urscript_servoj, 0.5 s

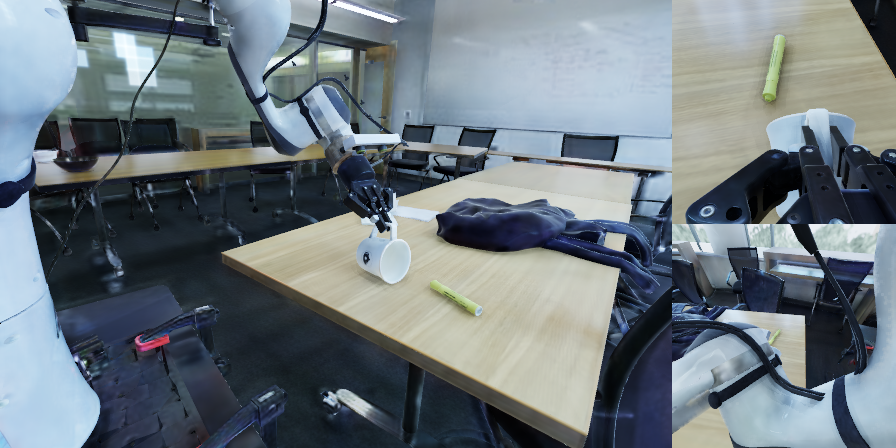R joints 40 46 -18 -91 -30 109 -49, 606 112 114, -2 -73 -68, -100 2 0, 16. Camera 81 -368 345, 60 74 -31, 78 -62 3
servoj([0.6999, 0.7971, -0.3154, -1.5872, -0.5269, 1.8958, -0.8466])
rq_move(211)

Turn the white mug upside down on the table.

servoj([0.6004, 0.5977, -0.2820, -1.7446, -0.4063, 2.0575, -0.9674])
rq_move(254)
